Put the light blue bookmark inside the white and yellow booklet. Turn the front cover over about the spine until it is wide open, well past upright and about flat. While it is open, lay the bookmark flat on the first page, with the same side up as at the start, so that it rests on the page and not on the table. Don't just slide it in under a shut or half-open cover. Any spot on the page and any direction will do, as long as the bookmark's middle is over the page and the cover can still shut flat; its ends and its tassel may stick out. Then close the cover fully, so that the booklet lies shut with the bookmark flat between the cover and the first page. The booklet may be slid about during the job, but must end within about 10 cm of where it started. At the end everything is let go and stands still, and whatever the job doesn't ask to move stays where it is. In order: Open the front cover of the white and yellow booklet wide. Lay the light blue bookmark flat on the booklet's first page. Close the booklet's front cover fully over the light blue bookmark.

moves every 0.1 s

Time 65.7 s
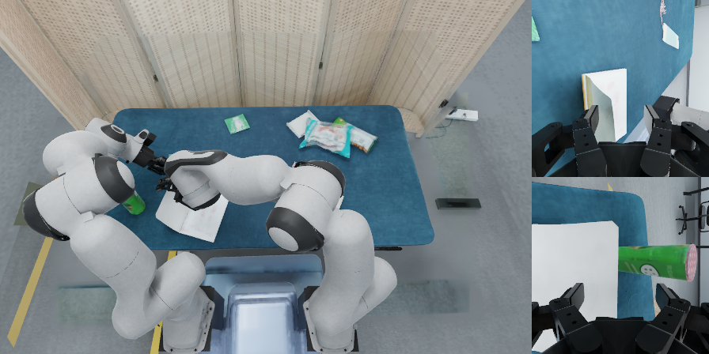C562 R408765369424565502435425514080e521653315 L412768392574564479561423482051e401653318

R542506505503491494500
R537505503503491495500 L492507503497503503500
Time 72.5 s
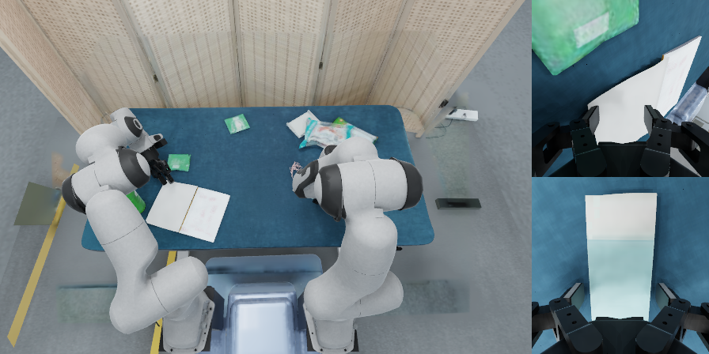C562 R555805389501600500459500409080e552650324 L396796398547567443571433479051e395683343

R500507501
R499508501
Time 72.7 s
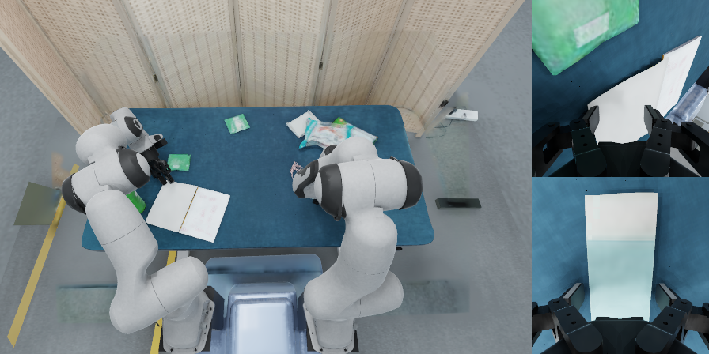C562 R555805389501600500459500409080e552650325 L396796398547567443571433479051e395683343

R500500500
hold
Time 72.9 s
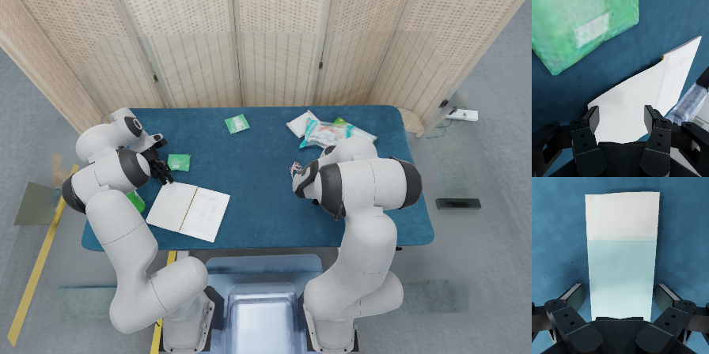C562 R555805389501600500459500409080e552650325 L396796398547567443571433479051e395683343

hold
hold
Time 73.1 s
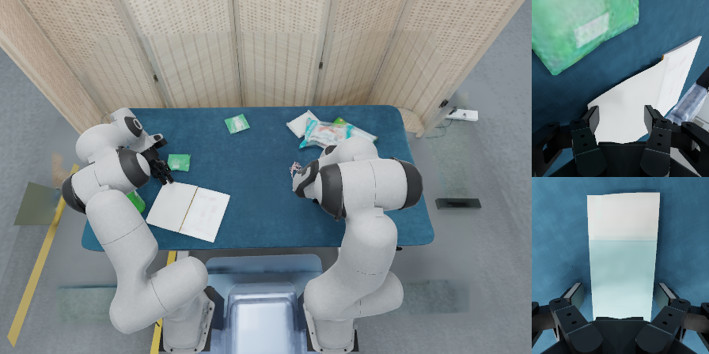C562 R555805390501600500459501409080e552650325 L396796398547567443571433479051e395683343

R499501498499500500481
R499500499500500500481
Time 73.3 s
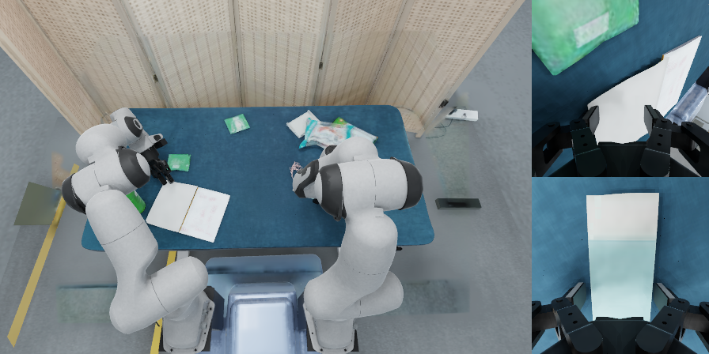C562 R555804390500600500459501409071e552650324 L396796398547567443571433479051e395683343

R500500499500500500466
R499501498499500500475
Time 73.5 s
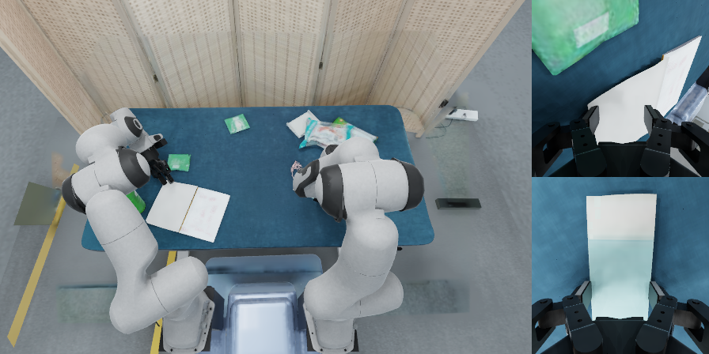C562 R555804390500600501459501409062e552649324 L396796398547567443571433479051e395683343

R499503498499500500480
R499502498499500500480
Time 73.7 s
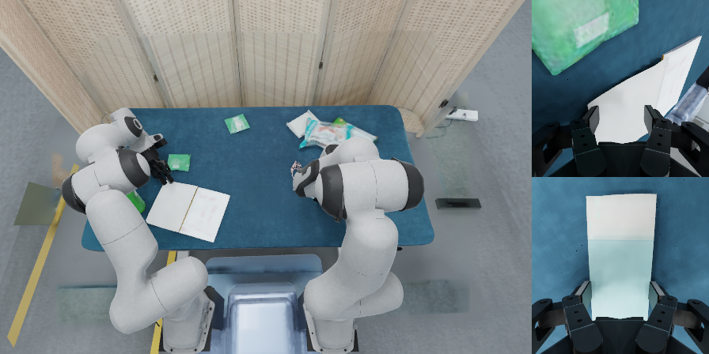C562 R555804390500600500459500409062e552649324 L396796398547567443571433479051e395683343

R499496498500500500480
R499489498
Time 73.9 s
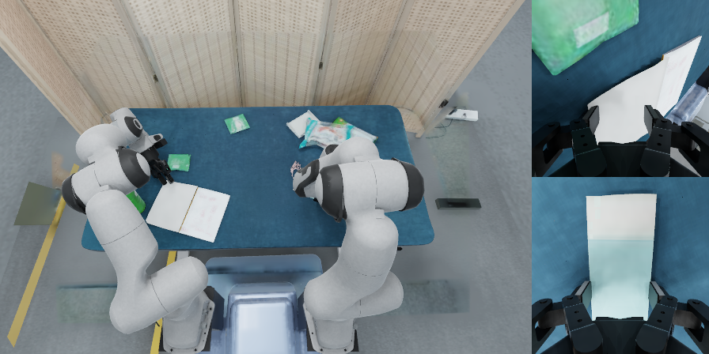C562 R555803389500600500459500409062e552649323 L396796398547567443571433479051e395683343

R499476498
R501464501
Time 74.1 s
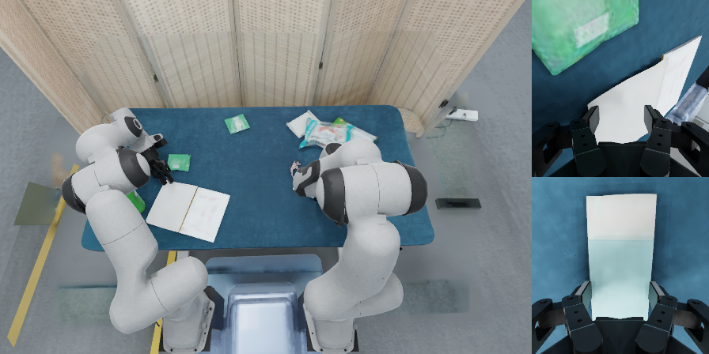C562 R555798389500600500459500409062e552647319 L396796398547567443571433479051e395683343

R501474501
R501491500
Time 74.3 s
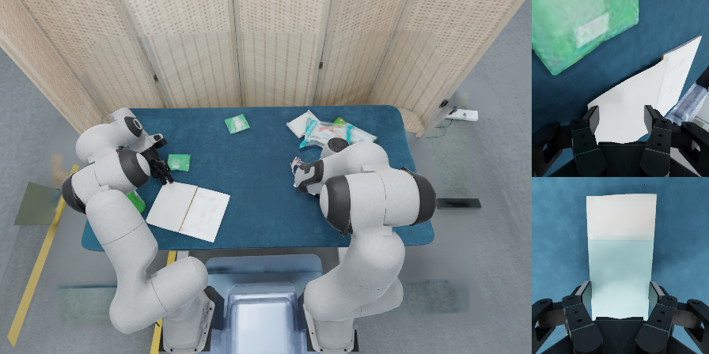C562 R555793389500600500459500409062e553644314 L396796398547567443571433479051e395683343

R500503501
R501501503
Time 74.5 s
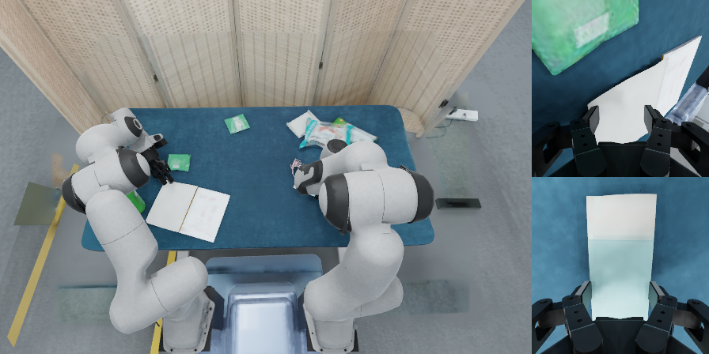C562 R555795389500600500459500409062e553645315 L395796398547567443571433480051e395683343

R500496503
R501498501
